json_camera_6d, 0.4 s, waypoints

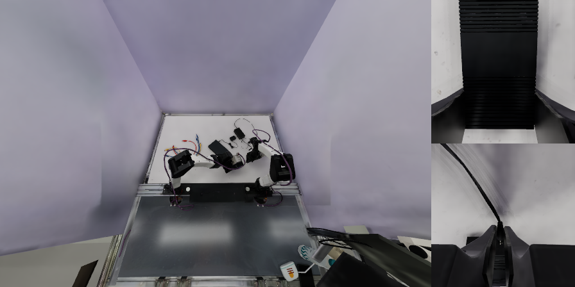R 268 145 989, 6 53 85, 33 79 -52, 7. L 115 184 980, 63 21 74, 31 81 -49, 65. Camera 954, -1 -52 -86
{"right": {"position": [0.268, 0.145, 0.989], "rotation": [0.942, -0.312, 0.127, 0.331, 0.790, -0.516], "gripper": 0.007}, "left": {"position": [0.115, 0.184, 0.980], "rotation": [0.710, -0.541, -0.450, 0.307, 0.814, -0.493], "gripper": 0.065}}

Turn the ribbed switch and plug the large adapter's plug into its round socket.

{"right": {"position": [0.262, 0.139, 0.989], "rotation": [0.945, -0.308, 0.108, 0.320, 0.812, -0.488], "gripper": 0.000}, "left": {"position": [0.115, 0.184, 0.980], "rotation": [0.711, -0.541, -0.450, 0.308, 0.814, -0.492], "gripper": 0.050}}
